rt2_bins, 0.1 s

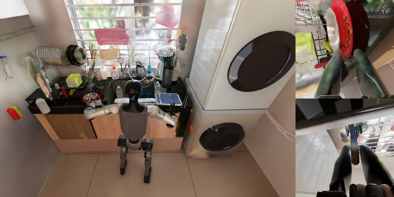R 309 -300 34, 94 6 33, -12 98 14, 13. L 234 485 49, 78 46 -43, -38 -21 -90, 18. Camera -713 -182 886, 79 9 -61, 12 -99 0

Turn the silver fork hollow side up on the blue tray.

0 128 130 122 128 128 130 255 128 128 128 128 128 128 197
